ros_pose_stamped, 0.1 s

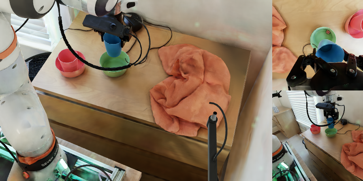R 479 -9 141, 0 1 -100, -5 100 1, 76. Camera -303 -469 1059, 54 25 -80, 42 -91 0
pose: {position: {x: 0.4786, y: -0.0088, z: 0.1412}, orientation: {x: -0.023, y: 1.000, z: 0.004, w: 0.001}}
gripper: {position: 0.0765}

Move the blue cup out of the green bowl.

pose: {position: {x: 0.4749, y: -0.0086, z: 0.1456}, orientation: {x: -0.024, y: 1.000, z: 0.000, w: 0.003}}
gripper: {position: 0.0365}
